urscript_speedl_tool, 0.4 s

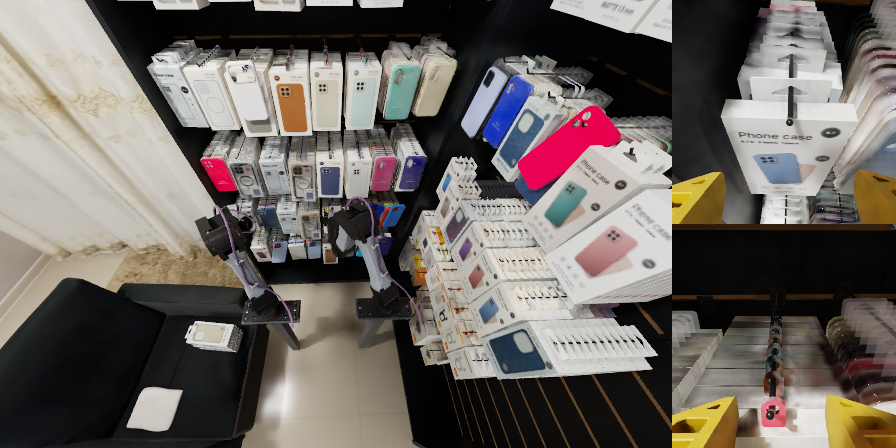R 2 802 704, -2 4 100, 100 -2 2, 39. L -430 815 649, -11 38 92, 99 -5 14, 61. Camera 1181, 1 80 61, 100 -2 0

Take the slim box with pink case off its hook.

speedl(in_tool([0.000, 0.000, 0.000, 0.00, 0.00, 0.01]), a=5) # right
rq_move(148) # right
speedl(in_tool([-0.004, -0.002, -0.018, 0.02, 0.00, 0.00]), a=5) # left
rq_move(88) # left
